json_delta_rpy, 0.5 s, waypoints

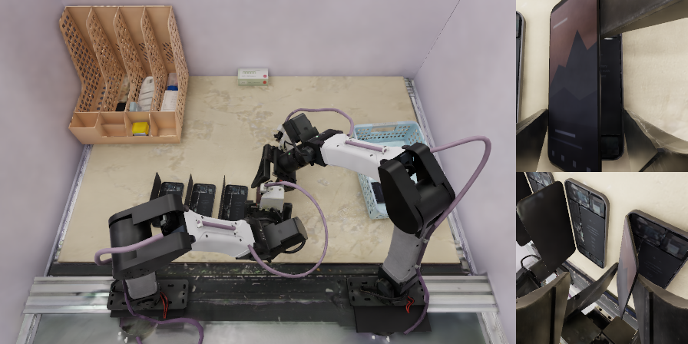R 276 6 71, 1 66 -75, -6 -75 -66, 60. L 203 -2 19, 80 -6 -60, -8 -100 0, 70. Camera -111 33 859, 48 -1 -88, -2 -100 1

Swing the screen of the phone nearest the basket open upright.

{"right": {"position": {"x": 9.1, "y": 37.4, "z": 19.3}, "rotation": {"roll": 0.5, "pitch": -0.9, "yaw": -1.2}}, "left": {"position": {"x": -16.9, "y": 9.3, "z": -22.6}, "rotation": {"roll": 3.5, "pitch": 6.3, "yaw": -2.1}, "grip": 0.74}}
